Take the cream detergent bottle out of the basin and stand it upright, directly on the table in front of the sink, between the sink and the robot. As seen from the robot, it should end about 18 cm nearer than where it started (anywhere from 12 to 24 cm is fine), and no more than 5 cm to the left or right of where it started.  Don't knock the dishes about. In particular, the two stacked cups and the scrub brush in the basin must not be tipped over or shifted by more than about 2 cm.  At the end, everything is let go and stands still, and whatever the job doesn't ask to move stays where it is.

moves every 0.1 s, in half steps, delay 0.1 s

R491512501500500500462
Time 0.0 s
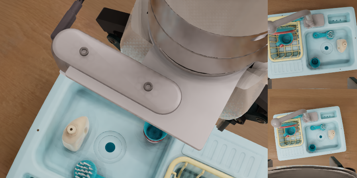C575 R511610279499600497414501550089e567570367

R485524503500502500461
R468552509502506499472
R453572512502506499491
R442596517503508498500
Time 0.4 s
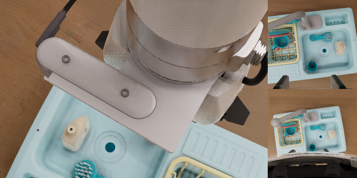C575 R506617279499600496414501552051e566570367

R436606518505508497500
R434612519505510497500
R433612518503510498500
R438606519505508497500
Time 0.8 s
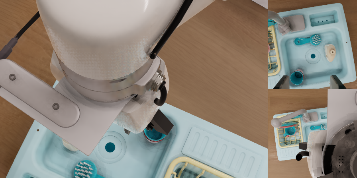C575 R492637281499600497418501557051e562571364

R441600519505510497500
R452582515503508498500
R463568512503506498500
R474544508503504498500
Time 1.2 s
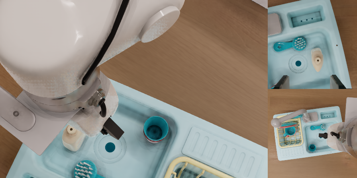C575 R480655284499600499421500561051e556573359

R484530508503504498500
R491512501
R497504502
hold
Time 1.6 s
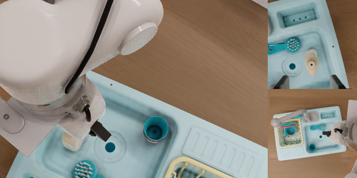C575 R477661285500600500422500563051e553574357

hold
R496512498500498500500
R494524494500496500500
R490556492500494500500
R487580487500492500500
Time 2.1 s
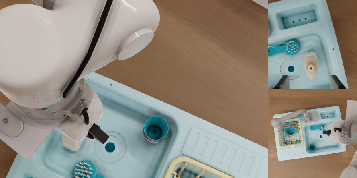C575 R476664283499600499421500561051e551575356

R497598495503494498500
R500602500
R505590504
R506576506
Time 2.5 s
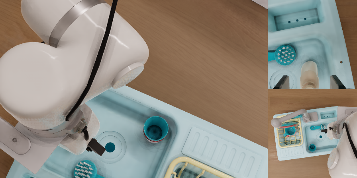C575 R474682282499600499419500558051e546578351

R504550502
R505534504
R501514502
R501506502
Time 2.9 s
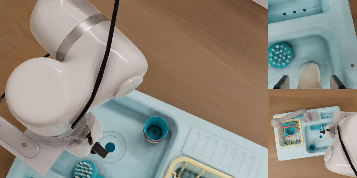C575 R474692282499600500419500558051e544580348

hold
hold
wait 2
R500500500500498500463
R500500500500498500463
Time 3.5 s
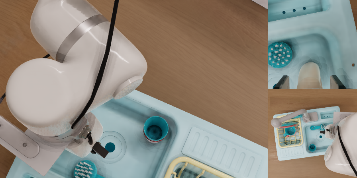C575 R474692282500600500419500558045e543581348

R500500500500500500474
R500500500500500500485
R500500500500500500485
R500500500500500500485
R500484500
R500468500
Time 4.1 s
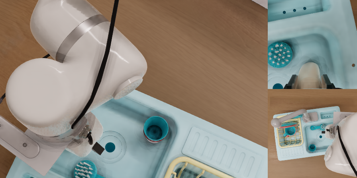C575 R474692282500600500419500558029e544580348

R500428500
R502400503
R521400536
R544418571
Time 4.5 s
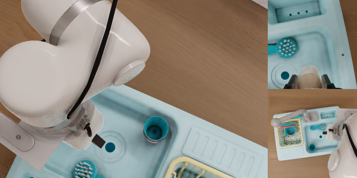C575 R476678284501600501418500558029e549577354

R562454603
R570482610
R575500614
R570500607
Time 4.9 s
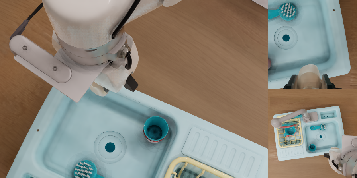C575 R489670305500600500418500558029e564570370

R552520579
R534540552
R521542529
R509532513
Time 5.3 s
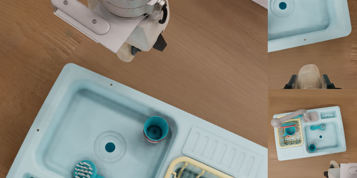C575 R498675319499600500418500558029e575569380

R502518503
R502508503
hold
hold
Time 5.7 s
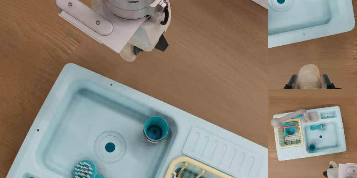C575 R499678320500600500418500558029e575569379

R501512502
R501524502
R504548502
R504566502
R506574506
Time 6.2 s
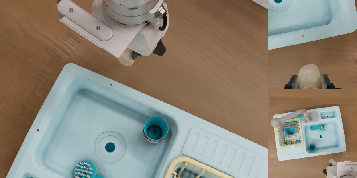C575 R498685319498600499419499558029e572569377

R506570506
R508558505
R508550505
R504536502
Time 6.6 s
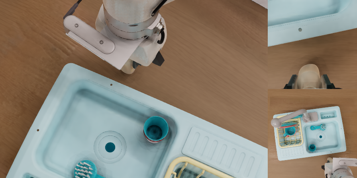C575 R498697319499600499419499558029e565570371

R505524504
R503514501
R503512501
R501508502
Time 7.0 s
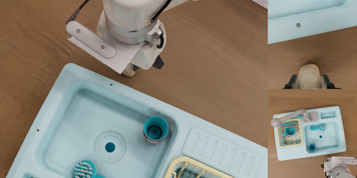C575 R498701319499600500419500558029e562570369

R504506502
R504506502
R504506502
R504506502
R504504502
R504504502
R504506502
R504506502
R504506502
R505504504
R505504504
R504506502
R504506502501500497532
R505506504501500497532
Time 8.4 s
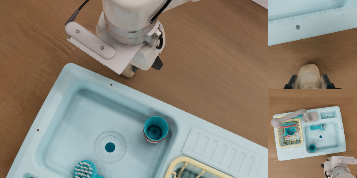C575 R498702319499600499418500558032e562570368

R502502503500500500524
R500500500500500500507
hold
hold
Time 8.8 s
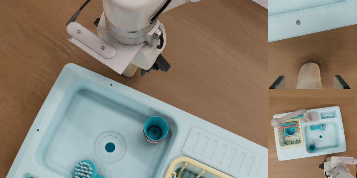C575 R499702320500600500418500558060e562570368

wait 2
R500488500
R500476500
R496450498
R496430498
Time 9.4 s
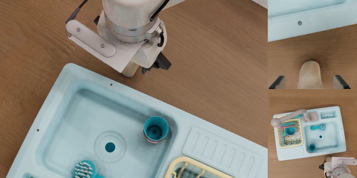C575 R500699320501600501418501558060e564570370

R491414494
R494408494
R493420493
R491436494
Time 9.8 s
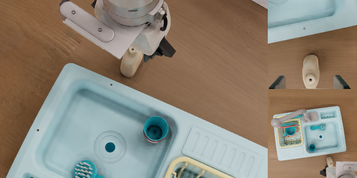C575 R500683320501600501418501558060e572569378

R496458498
R496472498
R499486498
R499494498
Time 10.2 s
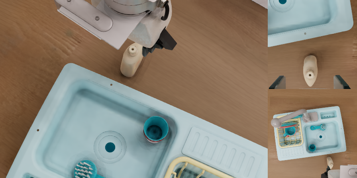C575 R499675320500600500418500558060e576570381

hold
hold
hold
hold
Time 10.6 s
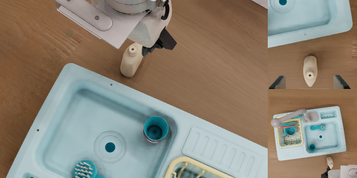C575 R499675320500600500418500558060e576570381

hold
hold
hold
hold
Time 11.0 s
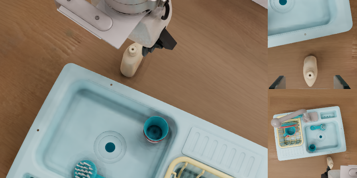C575 R499675320500600500418500558060e576570381

hold
hold
hold
hold
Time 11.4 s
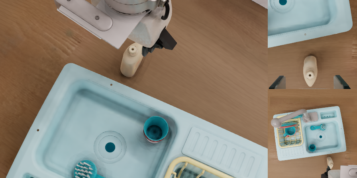C575 R499675320500600500418500558060e576570381

done
